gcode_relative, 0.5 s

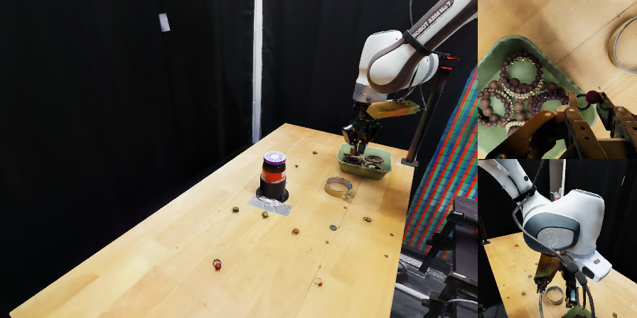R 502 -138 107, -3 0 -100, 58 81 -1, 27. Camera 357 658 484, 55 -67 -50, -78 -63 -1

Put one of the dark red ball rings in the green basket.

G91 G1 X-38.0 Y-41.2 Z-14.8 A-0.3 B0.0 C0.3 S0.1
